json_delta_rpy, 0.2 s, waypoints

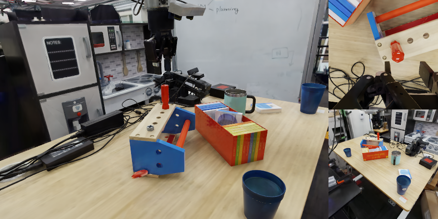R 714 90 249, 2 -2 -100, -11 99 -2, 47. Camera 302 567 360, 61 -70 -36, -76 -64 -5

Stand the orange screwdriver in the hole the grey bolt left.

{"arm": {"position": {"x": 6.4, "y": -7.6, "z": -60.0}, "rotation": {"roll": 0.8, "pitch": 0.0, "yaw": 0.2}}}
